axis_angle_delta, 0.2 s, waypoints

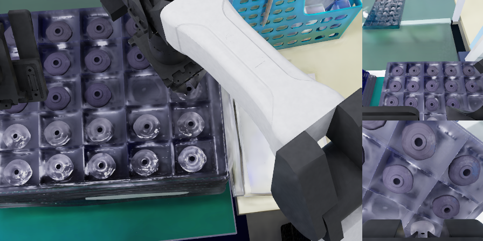R 347 -20 188, 10 -2 -99, 49 -87 7, 13. L 337 211 334, 77 1 -64, -1 -100 -3, 72. Camera 97 19 848, 29 -3 -96, -11 -99 0

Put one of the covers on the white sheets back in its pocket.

right position: 0.2 0.5 0.1; rotation: 0.73 -0.55 -0.40 0.8; gripper: 0.0
